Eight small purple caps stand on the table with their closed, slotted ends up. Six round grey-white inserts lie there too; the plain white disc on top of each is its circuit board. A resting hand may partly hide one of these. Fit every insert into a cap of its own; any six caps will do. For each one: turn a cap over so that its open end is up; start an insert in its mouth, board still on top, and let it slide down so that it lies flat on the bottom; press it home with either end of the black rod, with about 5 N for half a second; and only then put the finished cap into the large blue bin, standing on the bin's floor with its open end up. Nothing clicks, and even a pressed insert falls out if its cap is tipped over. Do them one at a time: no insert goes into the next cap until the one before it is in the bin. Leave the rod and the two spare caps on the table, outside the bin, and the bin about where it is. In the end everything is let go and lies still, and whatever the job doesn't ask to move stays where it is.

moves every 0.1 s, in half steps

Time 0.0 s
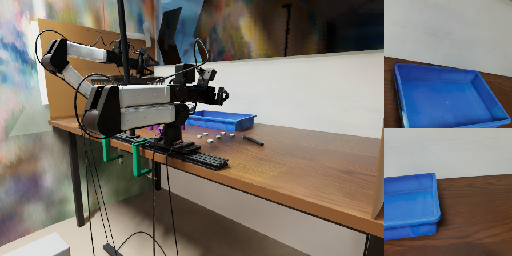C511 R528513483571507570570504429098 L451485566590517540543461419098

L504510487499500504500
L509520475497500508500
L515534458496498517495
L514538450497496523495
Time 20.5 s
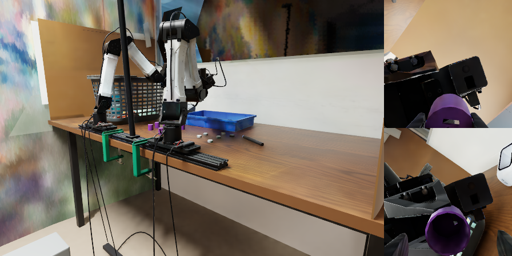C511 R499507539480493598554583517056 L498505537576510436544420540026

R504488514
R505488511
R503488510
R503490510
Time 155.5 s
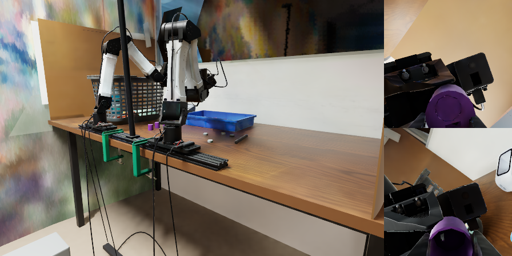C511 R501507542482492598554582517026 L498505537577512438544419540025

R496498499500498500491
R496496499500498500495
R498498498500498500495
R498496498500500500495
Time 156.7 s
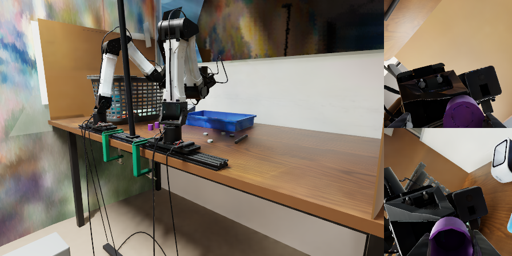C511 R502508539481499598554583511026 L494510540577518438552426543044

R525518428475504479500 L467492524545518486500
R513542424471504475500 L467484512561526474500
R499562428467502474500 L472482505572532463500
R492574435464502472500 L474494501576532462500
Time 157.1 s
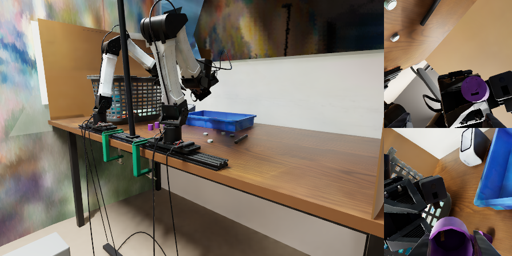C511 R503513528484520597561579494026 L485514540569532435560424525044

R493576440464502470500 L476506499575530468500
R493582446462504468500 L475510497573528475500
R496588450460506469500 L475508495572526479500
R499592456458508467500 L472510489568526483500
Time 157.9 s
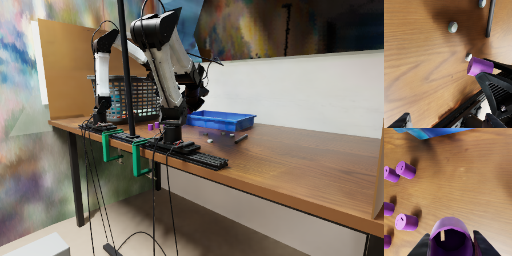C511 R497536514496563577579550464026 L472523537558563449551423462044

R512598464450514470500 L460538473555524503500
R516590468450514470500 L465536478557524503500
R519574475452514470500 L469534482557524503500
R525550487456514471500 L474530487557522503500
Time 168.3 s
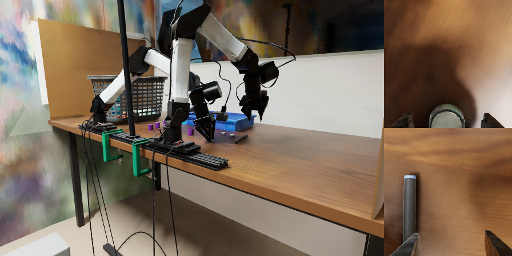C511 R566540480524588542587500450040 L517559477531594488466500406042

L494508503502500502490
L493508505502500504490
L492508503500500504490
L492506503500500504490
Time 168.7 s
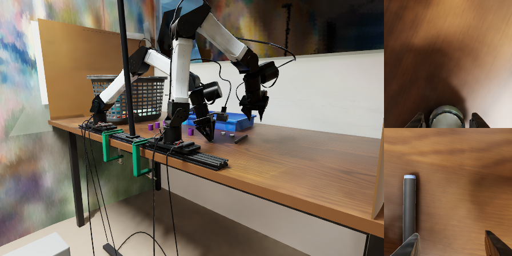C511 R566540480524588541586500450040 L517560477531594488466500406026

L500476500500500498490
L510446499499500494490
L517422494497500490491
L516394500495498489492
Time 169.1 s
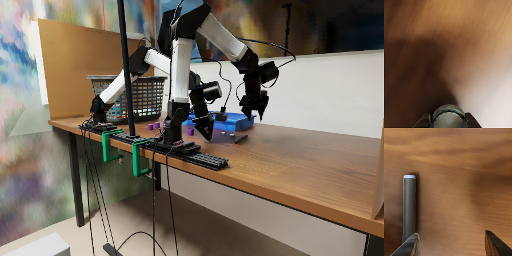C511 R566540480524588541586500450040 L516558477527596490466500406020

L515372504494498487495
L513376504494498485505
R487506490502500498500 L506374517494496485500
R473512479505500495500 L490380535497494488500
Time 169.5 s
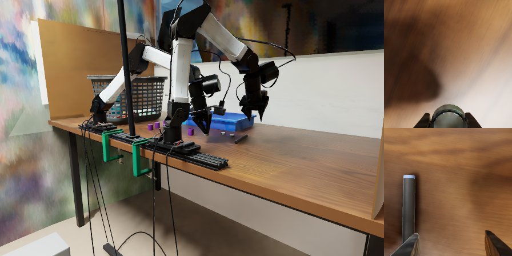C511 R566541480525588541586499449040 L512551479524597491466500406020

R452524484513500492506 L474396554498490496500
R433528498521498489506 L462416567500488502500
R436524522529496486512 L449442573501486510500
R444524535533498488509 L444458569502486514500
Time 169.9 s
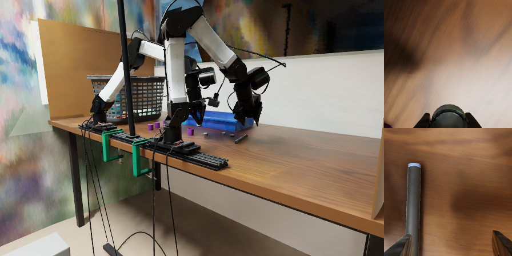C511 R561545479535580549586494449052 L505544489516599495472499404020

R457516528526498497500 L466460547501490506500
R455516528526498501500 L468460546500490504500
R464514531531496492500 L458460552501490506500
R463512527526496497500 L467458544500490502500
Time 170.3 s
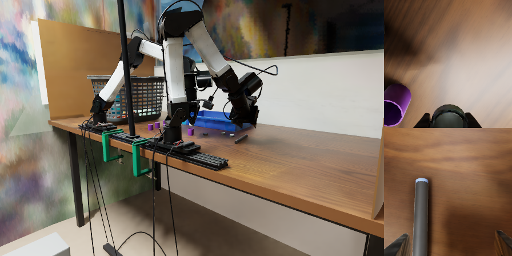C511 R559547482542570558585493447053 L497545496506600498476499403020

R458518521526496501500 L473462544500490500500
R467518522530496496500 L471466540500492502500
R464522517523494503500 L478466531500492500500
R457534509517494510500 L487462526500494498500
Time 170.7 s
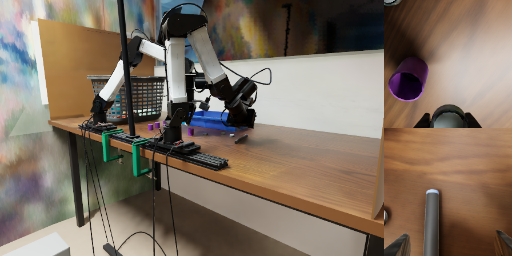C511 R558548484545560566585493447053 L493546501501600499480499402020

R467524510519496504500 L490460519500494496500
R469526508515496506500 L497472521500494496500
R466530504509496511500 L505480522499494494500
R472522501507496509500 L507488523499492494500
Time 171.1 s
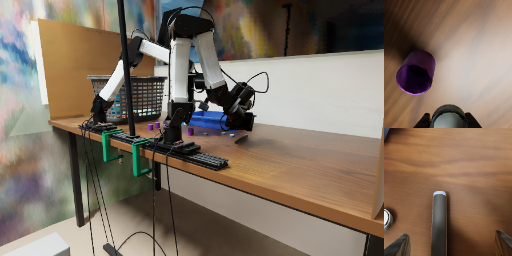C511 R557550486545556570585495448053 L492546503499600499481499402020

R474516501507498507500 L504490520500494496500
R476516499507498507500 L506494517500494496500
R476518499505498507500 L508498515500494496500
R476522499503498510500 L508504515
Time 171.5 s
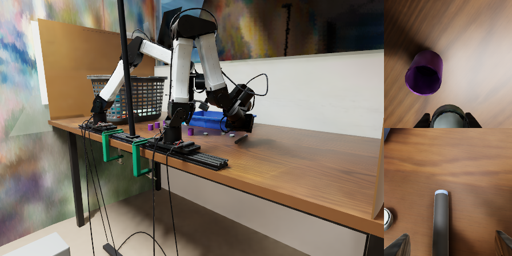C511 R557551486545555570586495448053 L492546504499600499483499402020

R476518499503498508500 L506504513
R476514499505498507500 L504508516500496500500
R478510499505498505500 L504512516500494502500
R476510499503498508500 L504512514
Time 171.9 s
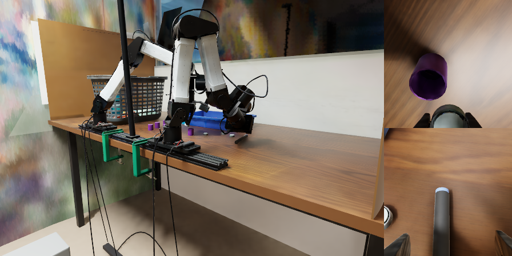C511 R557552486545555570586496449053 L493547505499600499484499401020

R478510499503500508500 L505506511
R478508499503500508500 L505498509
R482504500 L507494509
R490500501 L507496509
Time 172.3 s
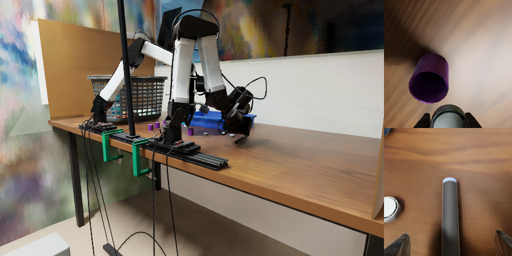C511 R555554485543556571586499448053 L492549506498600499484499401020

R496496502 L507496509
R498494502 L507494507
R500494502 L504496503
R502494502 L504496500
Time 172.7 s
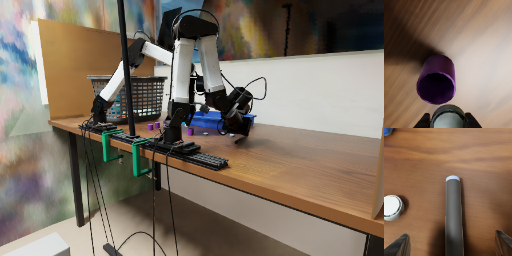C511 R554554486543556571586500448053 L493549507498600499485499401020

R502494500 L504496500
R502496500 L502496500
L502496500
L502496500
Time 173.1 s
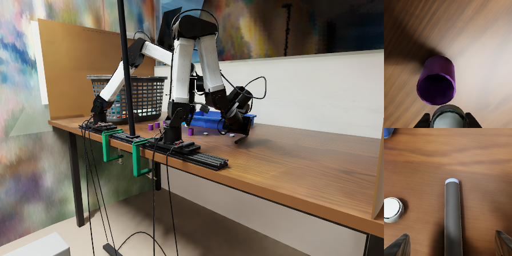C511 R554554486543556571586500448053 L493549507498600499485499401020

L502496500
L502496500
L502496500
L502496500
L502496500
R500510502 L504500503
R500522502 L509506509500498498500
R498532500 L512510513
R492544497497500510500 L512514515500496498500
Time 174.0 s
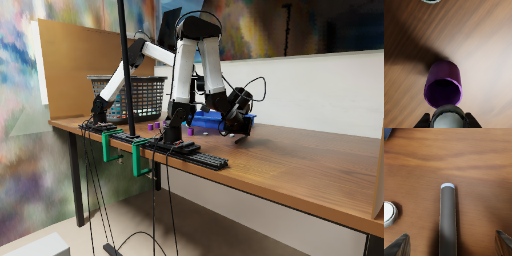C511 R556554486545553572586497448053 L494549508500600499487499401020

R494536497497500510500 L509516509
R494534497497500508500 L506520503
R496530499497500506500 L502520500
R494530499497500506500 L502520498
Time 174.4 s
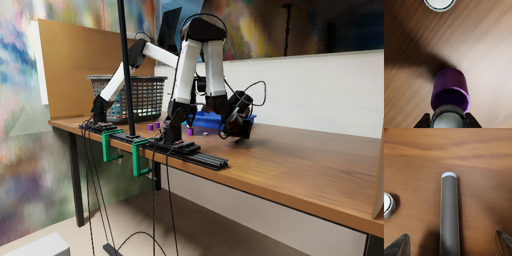C511 R555558486544555571586499448053 L495550509501600499488499401020

R496526499497500506500 L502514498
R496520499499500506500 L502512498
R496518499 L502512500
R496516499 L502512498
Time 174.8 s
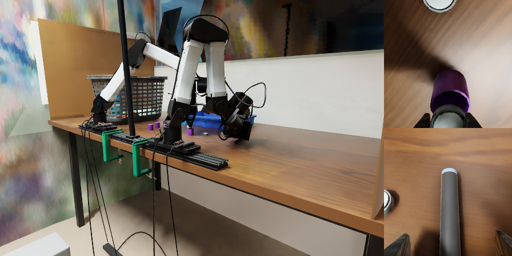C511 R555559486544555571586499448053 L495551509500600499488499401020

R496516499 L504512498500502500500
R496516499 L508508499
R498512498499500504495 L508506499
R500508500498500502495 L506508499500502498500
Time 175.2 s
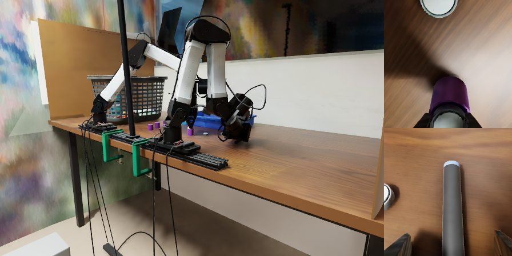C511 R554560486543556571586501448051 L496552509501600499488499401020

R500504500500500500490 L506508499
R500504500500500500490 L502510498
R500504500498500502490 L496510499
R498504500498500502490 L494508501
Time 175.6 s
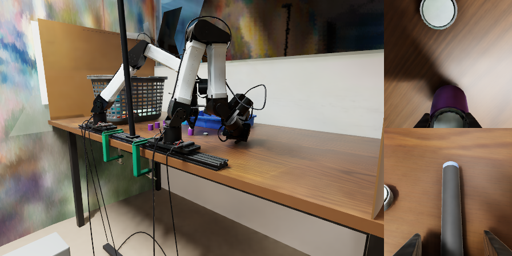C511 R555560486543556571586500448039 L498553509503600499488499401020

R500502500498500502490 L494508501
R500502498500500500490 L494506501
R500502498500500500490 L494506501
R498504498498500502490 L494506499
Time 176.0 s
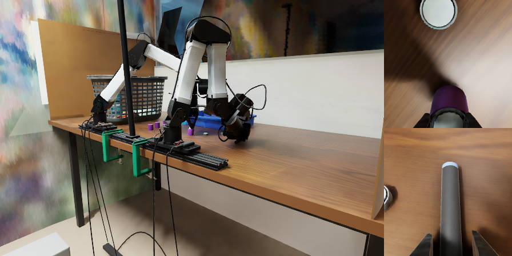C511 R555560486543556571586500448022 L498553509503600499488499401020

R498502500498500502490 L494506501
R500500500500500500490 L494506501
R500500498500500500492 L494506499
R498502498500500500494 L494504501
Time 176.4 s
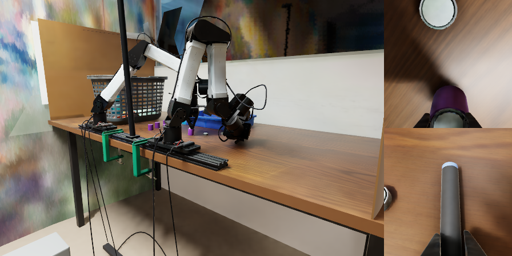C511 R555560486543556571586500448014 L497553509503600499488499401020

R496502500500500500495 L494504501
R496502500500500500495 L496504500
R498502498500500502505 L496502500
R496502499
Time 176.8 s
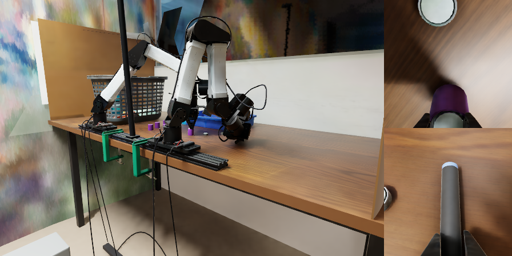C511 R555560486543556571586500448014 L497553509502600499487499401020

hold
hold
R496502499
R502472502501500496490 L500500500500500500521
R508442503503500492490 L500498500500500500521
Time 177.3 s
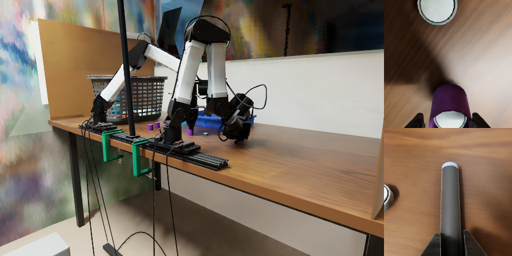C511 R554560486541557571586502449013 L497553509502600499487499401034

R513442504503500490490 L500498500500500500512
R519426508501506494490
R517418506499512506490
R526398513497520508490 L510466499499500494500
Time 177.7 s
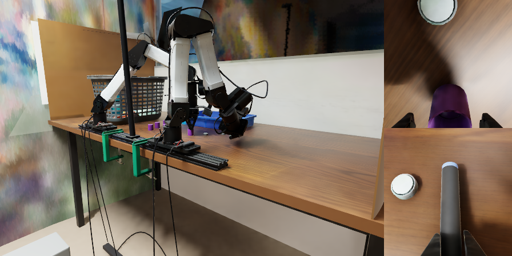C511 R549555484535565568584511446013 L497553509502600499487499401040

R533388520497526508490 L520432498499500490500
R521400522494530515490 L509410507498498486500
R511408521494534519490 L504392518498498482500
R505414524494536519490 L478400533500496480500
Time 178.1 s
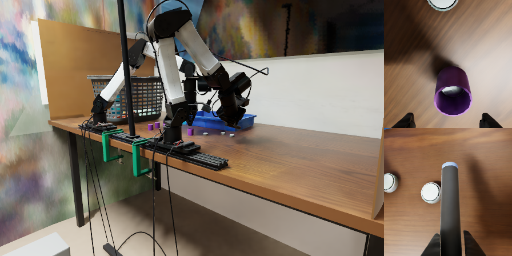C511 R544547486528576558574521436013 L495547510501600499488499401040

R499418524494538519490 L461412545499494478500
R493424527493538521490 L444438549500492480500
R492428529495540521490 L440460550500490482500
R490432532495540521490 L436472550502490484506
